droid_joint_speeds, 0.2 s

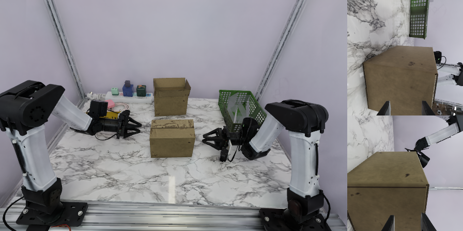R joints 20 123 35 83 -72 -94, 283 -129 104, -3 100 -3, 0 3 100, 29. L joints -12 107 41 31 64 -59, 333 172 103, 17 -95 -24, 5 -24 97, 33. Camera -207 31 640, 77 -2 -64, 1 -100 5

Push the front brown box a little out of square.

[0.03, 0.00, 0.01, 0.00, 0.03, 0.01, 0.68, -0.03, 0.01, 0.01, 0.02, -0.05, -0.07, 0.64]
